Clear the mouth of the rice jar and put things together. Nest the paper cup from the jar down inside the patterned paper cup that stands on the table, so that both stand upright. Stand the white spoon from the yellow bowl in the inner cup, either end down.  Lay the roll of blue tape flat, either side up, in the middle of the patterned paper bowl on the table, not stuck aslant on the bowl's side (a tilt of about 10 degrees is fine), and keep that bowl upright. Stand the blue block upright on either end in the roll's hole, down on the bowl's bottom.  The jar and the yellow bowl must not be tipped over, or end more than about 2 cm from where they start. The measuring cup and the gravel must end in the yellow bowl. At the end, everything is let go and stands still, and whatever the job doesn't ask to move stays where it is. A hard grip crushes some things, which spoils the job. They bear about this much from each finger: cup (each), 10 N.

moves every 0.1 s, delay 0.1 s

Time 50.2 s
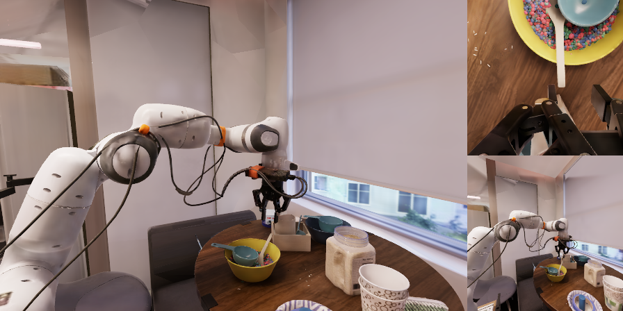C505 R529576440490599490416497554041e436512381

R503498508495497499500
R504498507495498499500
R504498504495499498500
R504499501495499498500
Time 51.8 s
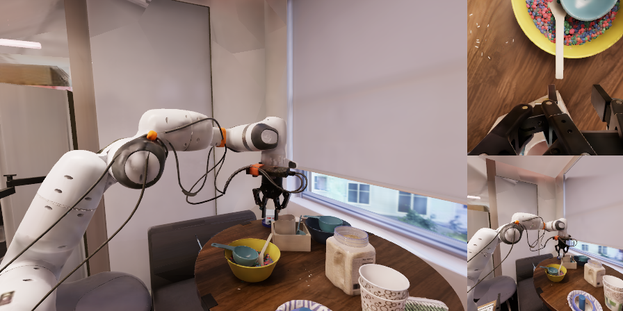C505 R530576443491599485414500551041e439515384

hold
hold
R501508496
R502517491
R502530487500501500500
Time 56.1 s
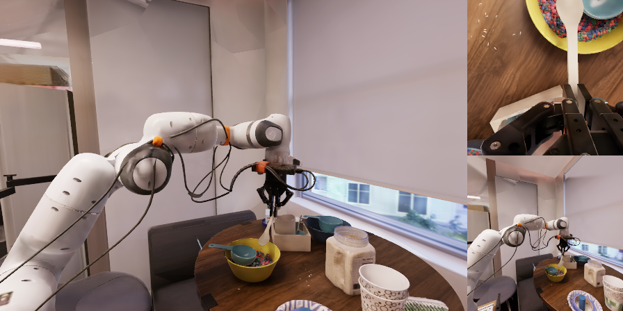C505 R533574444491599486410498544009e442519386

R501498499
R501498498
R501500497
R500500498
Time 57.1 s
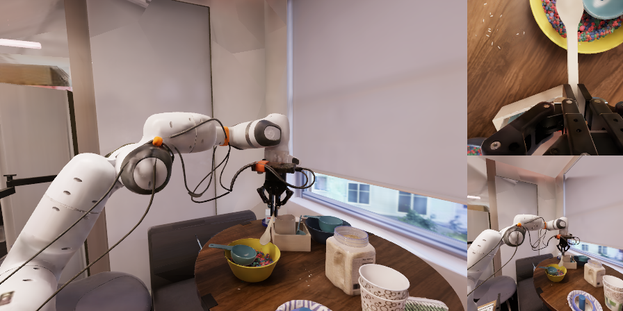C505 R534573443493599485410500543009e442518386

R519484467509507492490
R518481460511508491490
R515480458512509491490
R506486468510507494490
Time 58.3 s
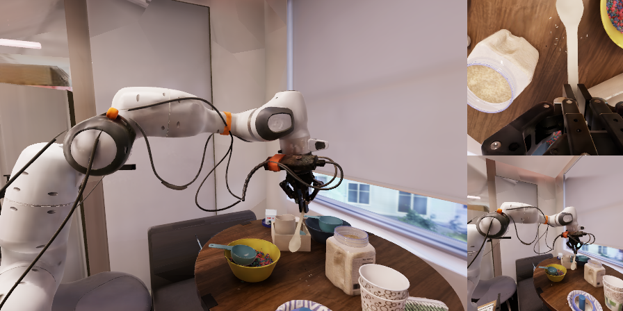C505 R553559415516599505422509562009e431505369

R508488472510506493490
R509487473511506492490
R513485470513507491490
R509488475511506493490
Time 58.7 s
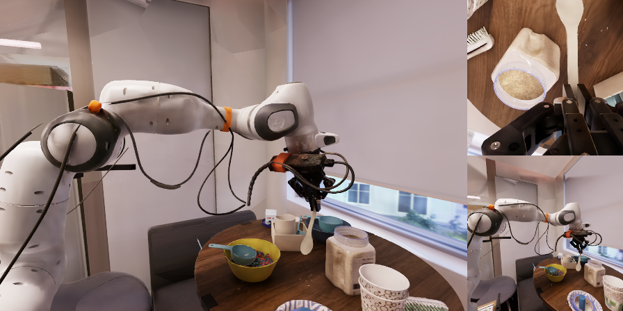C505 R559554405526596512429510569009e427502364

R510487473510506493490
R512486472511507492490
R515484469512508490490
R510488475510506492490
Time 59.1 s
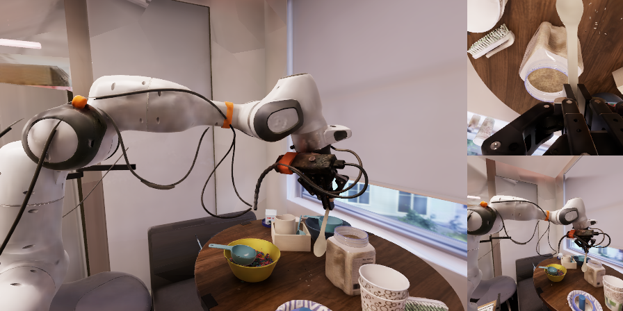C505 R564550396533593517434510574009e425501361

R510487473510506492490
R512485473511506492490
R515483469512507490490
R511487474510506492490
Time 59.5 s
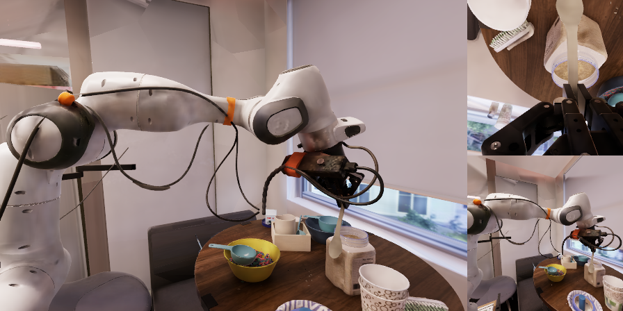C505 R570545386543587523441508580009e423500358

R512487473510506492490
R513485472510507492490
R516483469511508490490
R512487474509506492490
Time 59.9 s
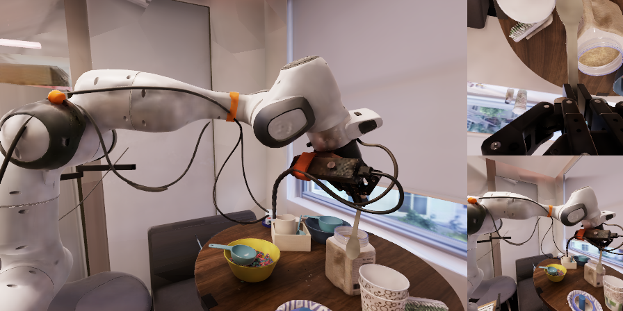C505 R575541378550582526446506584009e423500356

R513493472510507492490
R516497469511507491490
R517500468511508490490
R512517475508506493490
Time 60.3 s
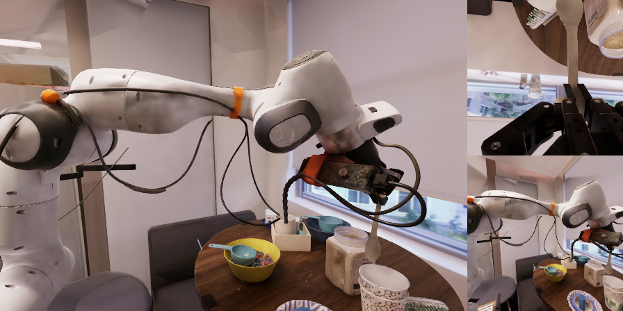C505 R581537367560574530453502588009e423500355

R507533486505504496490
R504546496503502498490
R503539500502501498490
R502539501
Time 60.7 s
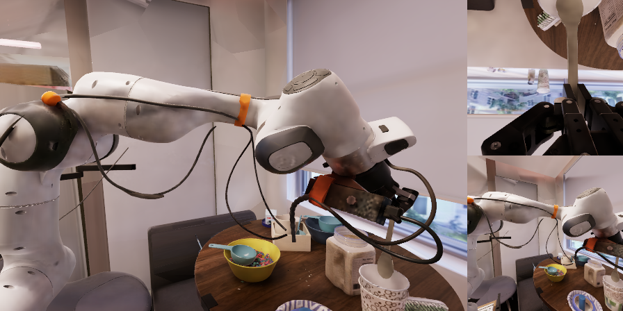C505 R582547363562572530456500590009e424500354

R500536502
R499535502
R499533501
R499526500
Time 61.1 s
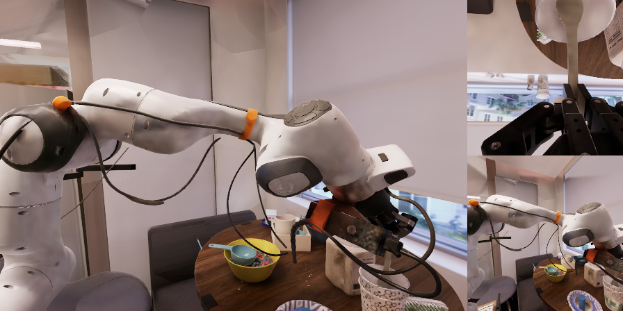C505 R582556363562572531455500589009e425501355

R500521500
R500517500
R500514500
R500513500
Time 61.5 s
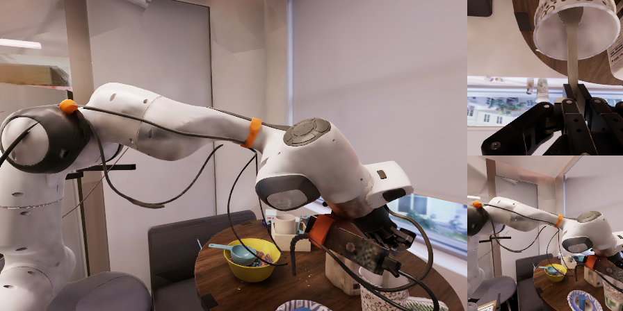C505 R582563364562572531455500589009e426501355

R500513499
R500512499
R500513499
R500511499
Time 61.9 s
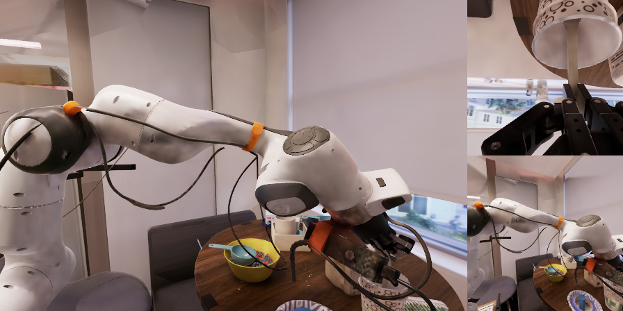C505 R582566364562572531455500589009e427502355

R501508499501502499526
R501505498501502499526
R501503498501502499526
R500502498501502498516
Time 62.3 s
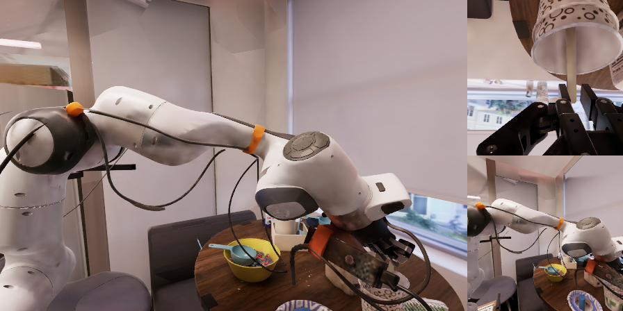C505 R582568364562572531455500589023e427502355

R500502498501502498508
R500503499
R499502499
hold
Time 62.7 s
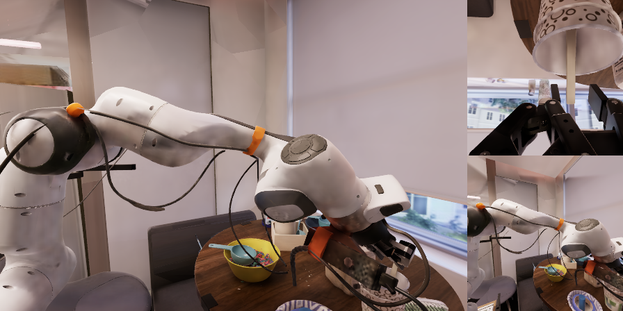C505 R583568364564571530457501590036e427502355

hold
hold
hold
hold
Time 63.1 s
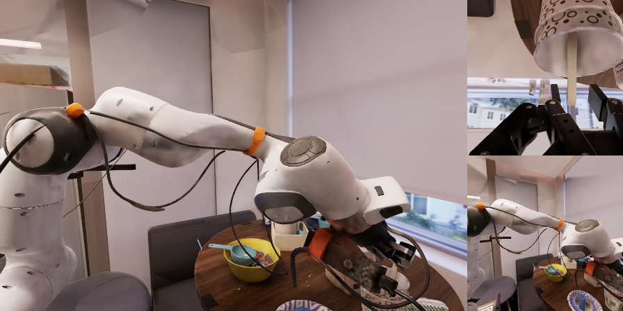C505 R583568363564570530457501590036e427502355

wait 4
R493491498
R488482495
R479469491500499501540
R471460487500499501540
R469461486500500503540
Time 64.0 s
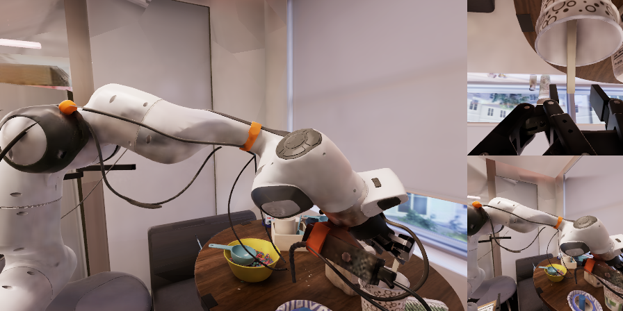C505 R581563362566569531456502590043e424501354

R469466487501500503539
R477481492501501504530
R484494495501501504521
R491504497500501504512
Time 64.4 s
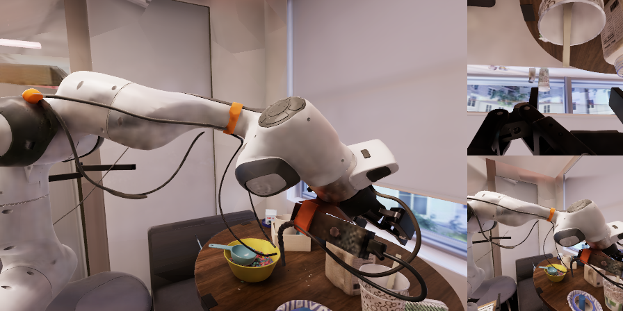C505 R574551359566568532455502590084e416498353

R495507498500501504500
R496507498500501504500
R497505498500501504500
R498503498500501503500
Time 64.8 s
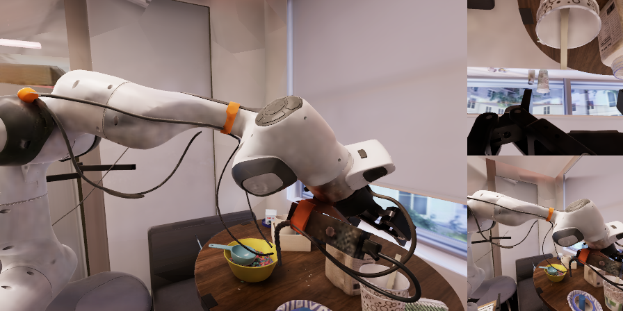C505 R573552359565569531456501590087e415497353

hold
hold
R501498501
R501498502
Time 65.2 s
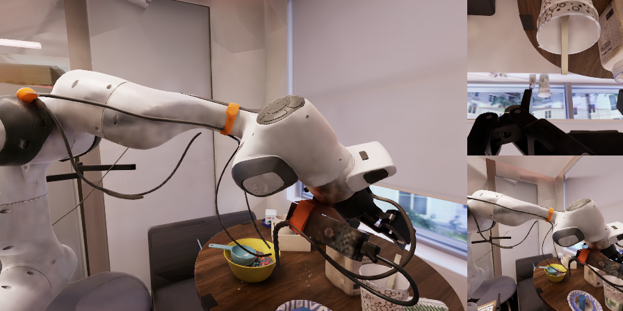C505 R572553358564571531456500590087e415497352

R501497502
R501497502
R501498501
hold
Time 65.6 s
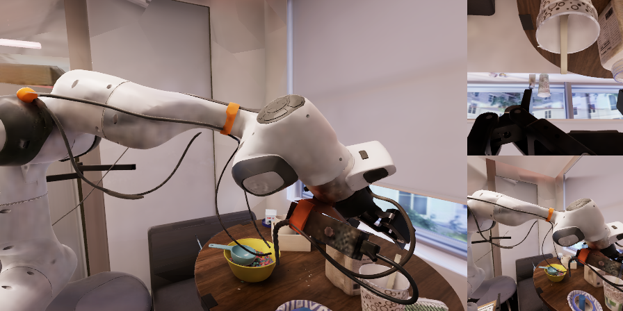C505 R573553359564571531456500590087e415497352

hold
hold
hold
hold
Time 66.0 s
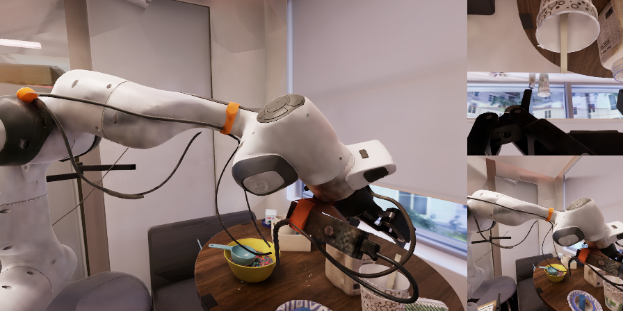C505 R573552359564570531456500590087e415497352

hold
hold
hold
hold
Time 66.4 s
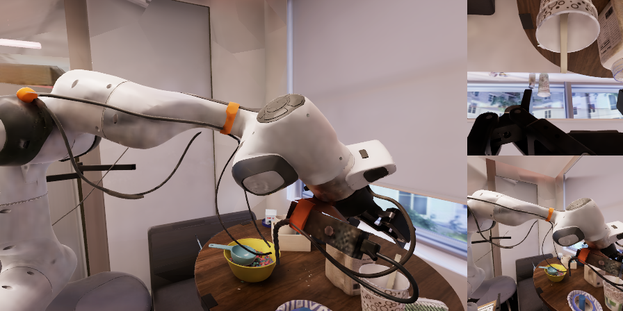C505 R573552359564570531456500590087e415497352

hold
hold
hold
hold
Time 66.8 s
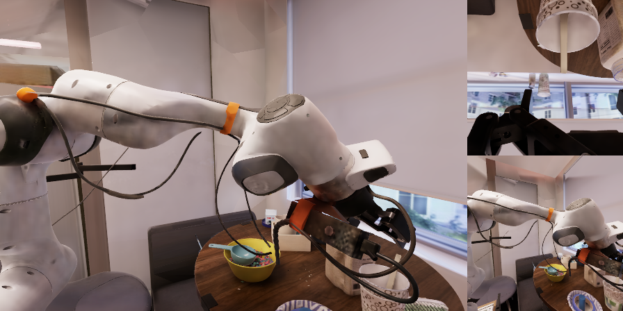C505 R573552359564570531456500590087e415497352

done
